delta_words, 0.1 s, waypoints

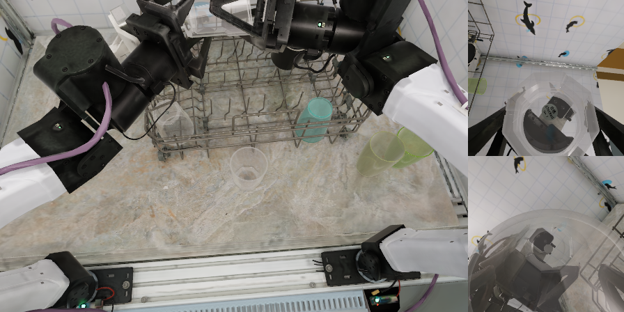R -11 287 356, -98 -1 19, 11 77 63, 96. L -48 289 362, 56 -10 82, -18 -98 0, 68. Camera 686, 0 90 44, 100 0 0

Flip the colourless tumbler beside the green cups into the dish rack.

R right 40 down 5 near 10 tipaway 0 open 1 L left 22 down 5 near 6 tipaway 0 close 21
